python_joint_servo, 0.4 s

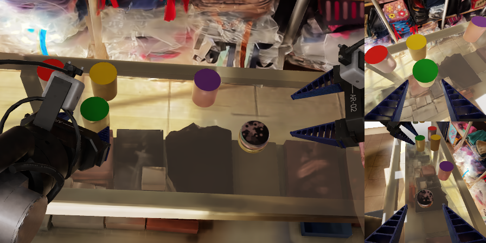R joints -46 -66 32 -117 -101 55 -123, 368 -44 106, 15 80 -58, 98 -18 0, 66. L joints 15 56 16 -135 59 51 89, 386 281 51, 73 -33 -60, -43 -90 -1, 63. Camera -1 203 738, 49 -9 -87, -5 -100 8
right.servo_j([-0.801, -1.144, 0.554, -2.043, -1.754, 0.959, -2.143])
right.gripper.move(0.066)
left.servo_j([0.270, 0.978, 0.272, -2.354, 1.033, 0.890, 1.561])
left.gripper.move(0.063)

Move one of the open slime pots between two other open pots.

right.servo_j([-0.801, -1.145, 0.553, -2.043, -1.755, 0.960, -2.144])
left.servo_j([0.171, 0.925, 0.128, -2.254, 0.940, 0.859, 1.580])
left.gripper.move(0.064)
